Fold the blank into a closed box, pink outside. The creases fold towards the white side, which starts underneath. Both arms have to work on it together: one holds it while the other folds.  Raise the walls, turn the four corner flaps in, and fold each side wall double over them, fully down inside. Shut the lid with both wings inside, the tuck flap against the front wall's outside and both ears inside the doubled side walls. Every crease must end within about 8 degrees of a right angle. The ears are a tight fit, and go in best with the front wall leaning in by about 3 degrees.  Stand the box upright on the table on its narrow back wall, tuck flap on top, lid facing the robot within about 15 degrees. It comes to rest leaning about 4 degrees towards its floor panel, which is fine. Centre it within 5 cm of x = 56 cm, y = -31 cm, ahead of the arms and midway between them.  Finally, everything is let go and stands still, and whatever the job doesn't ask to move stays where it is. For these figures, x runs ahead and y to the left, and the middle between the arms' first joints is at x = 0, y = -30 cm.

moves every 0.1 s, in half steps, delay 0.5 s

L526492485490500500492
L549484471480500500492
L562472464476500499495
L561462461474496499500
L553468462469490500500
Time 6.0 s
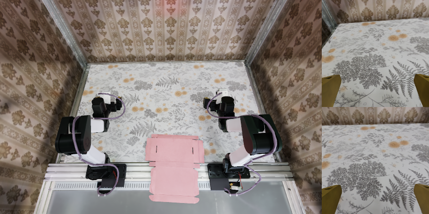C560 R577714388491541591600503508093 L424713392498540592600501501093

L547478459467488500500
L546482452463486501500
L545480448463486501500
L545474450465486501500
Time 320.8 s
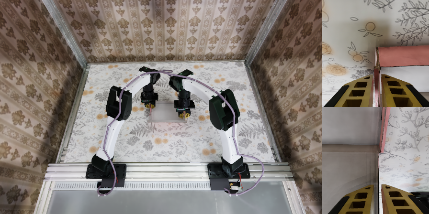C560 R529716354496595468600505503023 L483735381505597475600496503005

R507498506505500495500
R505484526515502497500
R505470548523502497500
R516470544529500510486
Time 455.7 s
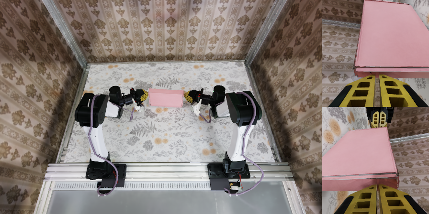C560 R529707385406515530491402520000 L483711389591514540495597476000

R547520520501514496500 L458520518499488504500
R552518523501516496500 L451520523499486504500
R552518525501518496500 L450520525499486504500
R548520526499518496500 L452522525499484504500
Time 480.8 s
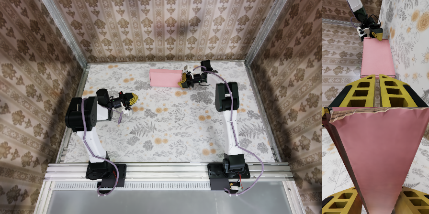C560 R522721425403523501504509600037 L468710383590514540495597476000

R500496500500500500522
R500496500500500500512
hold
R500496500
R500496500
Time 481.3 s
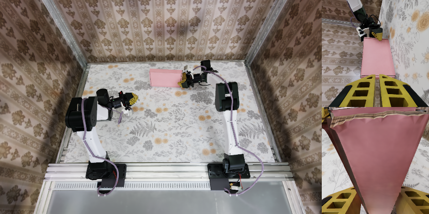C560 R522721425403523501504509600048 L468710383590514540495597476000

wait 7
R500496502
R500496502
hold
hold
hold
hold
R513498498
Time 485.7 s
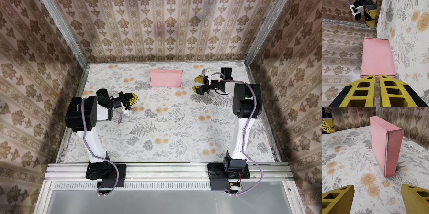C560 R545711411405523523525509596059 L468710383590514540495597476000

hold
hold
hold
hold
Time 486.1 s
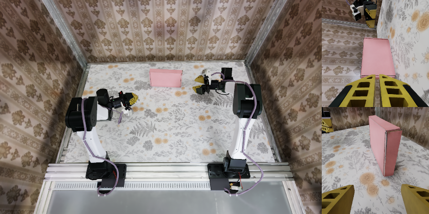C560 R546711411406523524527509596059 L468710383590514540495597476000

L500500500500500500540
L500502500500500500540
L500500500500500500540
L500500500500500500521
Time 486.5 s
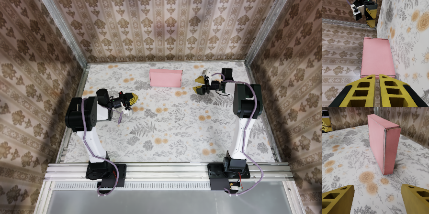C560 R546712411406523525527509596059 L468710383590514540495597476000

L500502500500500500514
hold
hold
hold
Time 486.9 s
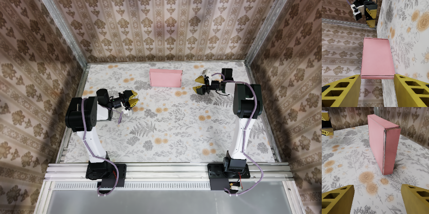C560 R546712411406523525527509596059 L468710383590514540495597476047

hold
hold
hold
hold
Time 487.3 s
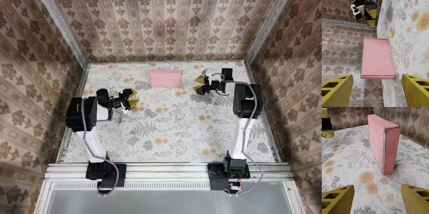C560 R546712411406523525527509596059 L468710383590514540495597476060

hold
hold
hold
hold
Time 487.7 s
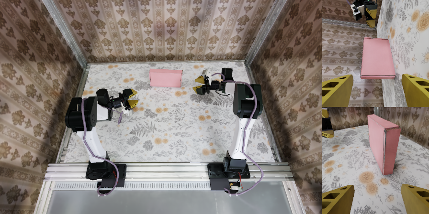C560 R546712411406523525527509596059 L468710383590514540495597476060

hold
hold
hold
hold
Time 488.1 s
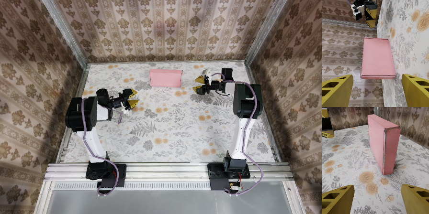C560 R546712411406523525527509596059 L468710383590514540495597476060

hold
hold
hold
hold
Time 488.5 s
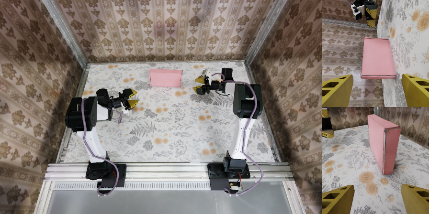C560 R546712411406523525527509596059 L468710383590514540495597476060

done
